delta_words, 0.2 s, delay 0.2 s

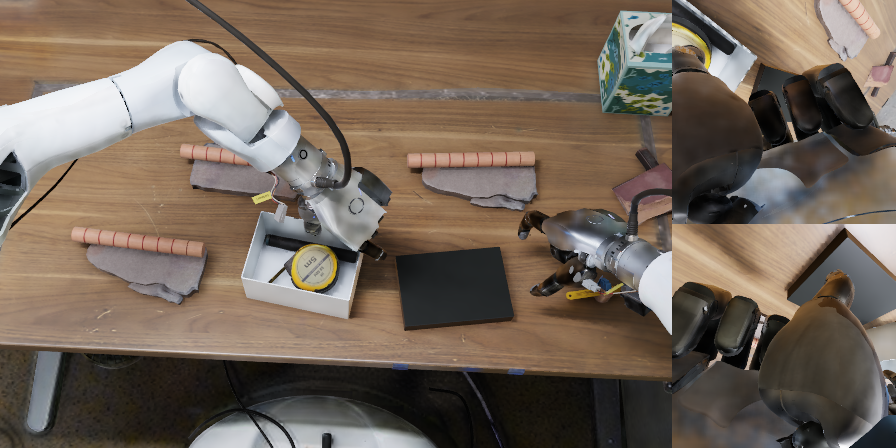R 282 1025 445, -25 97 -3, 9 0 -100, 74, tips -29 -126 242, -27 -212 243, -3 -143 149, 20 -139 146, 38 -145 136. L 13 993 478, -1 97 26, 95 9 -30, 74, tips -29 121 243, -29 208 243, -4 148 149, 15 150 144, 34 154 132. Camera 1114, 0 90 44, 100 0 0

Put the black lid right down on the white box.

R right 1 up 1 away 1 tipaway 0 open 3i500500500 L right 40 down 4 near 9 tipnear 1 ccw 27 tipright 9 open 4t500500500m500500500
